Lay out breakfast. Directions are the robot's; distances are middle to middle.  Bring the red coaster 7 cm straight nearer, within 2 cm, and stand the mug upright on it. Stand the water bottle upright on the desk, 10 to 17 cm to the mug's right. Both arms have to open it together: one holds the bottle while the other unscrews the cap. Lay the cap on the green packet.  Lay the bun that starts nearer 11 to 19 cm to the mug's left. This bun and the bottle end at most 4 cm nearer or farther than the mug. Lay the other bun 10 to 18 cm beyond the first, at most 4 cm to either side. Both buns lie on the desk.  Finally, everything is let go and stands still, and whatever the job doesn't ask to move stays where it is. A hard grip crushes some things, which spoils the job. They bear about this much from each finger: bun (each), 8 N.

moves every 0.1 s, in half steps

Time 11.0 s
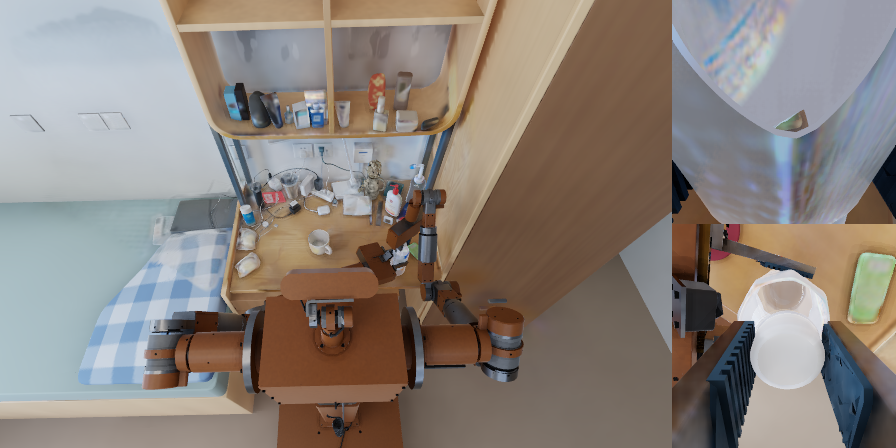C557 R555790412500600501579499562029e569771358 L558812413588527539540500408058e428779341

R504500499500412500490
R506500501499424498490
R504500502499434498490
R503500500500450500490
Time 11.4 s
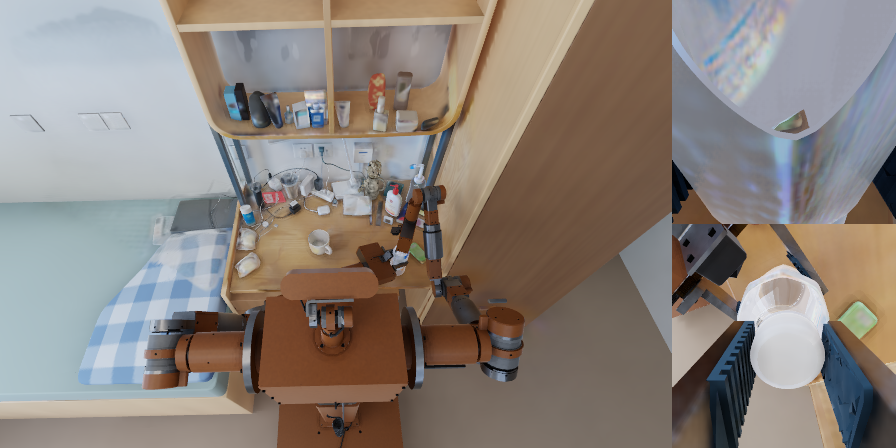C557 R555789412500600501527500596029e578770361 L558812413588527538540500408058e428779341

R503502500502466499490
R500490500500484500490
R500478500
R501486502
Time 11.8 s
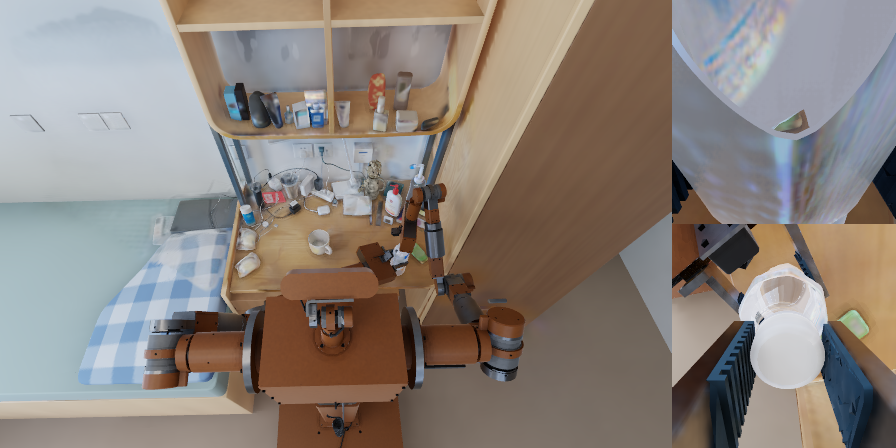C557 R555787411500600500517500599029e580769363 L558812413588527538540501408058e428779341

hold
hold
hold
R509482508500496500490 L500500500500500500531
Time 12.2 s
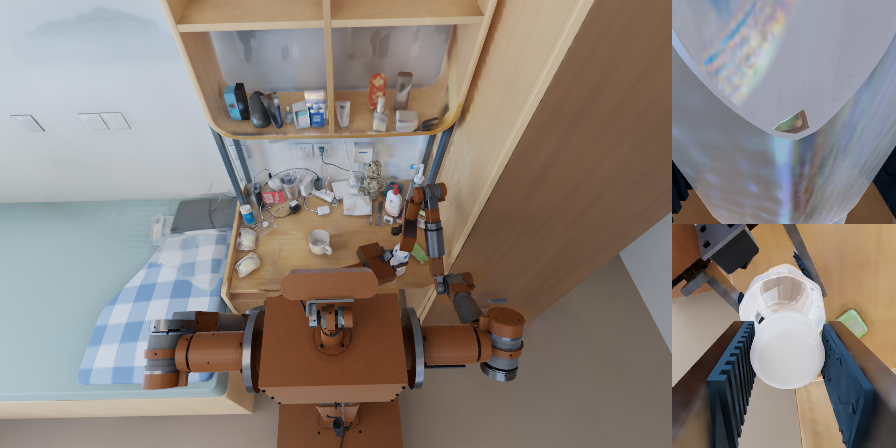C557 R555787411500600500517500599029e580768363 L558812413588527538540501408058e428779341

R521464516 L500500500500500500531
R556480542502490499490 L500500500500500500523
R586504563502482499490 L500500500500500500511
R596528566500482500490
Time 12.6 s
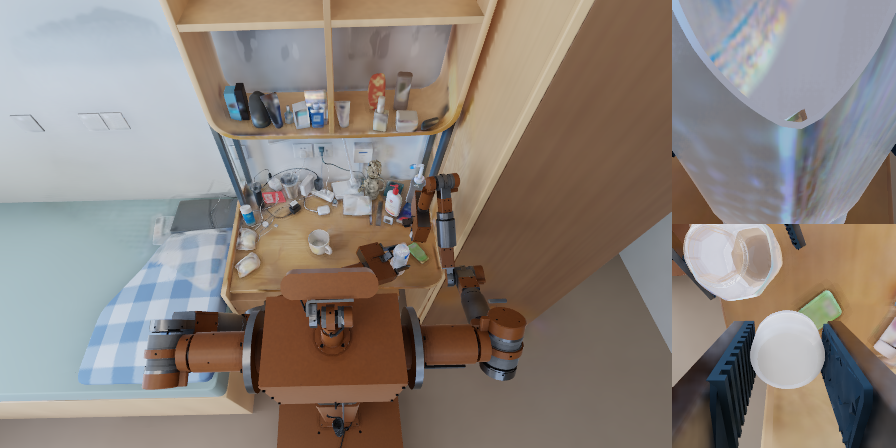C557 R568785421500600501505499600029e589764367 L558812413588527538540500408088e427779340

R591546562500484500490
R562580540499490498490 L474492490
R535608517 L448484478
R514622501 L426482470
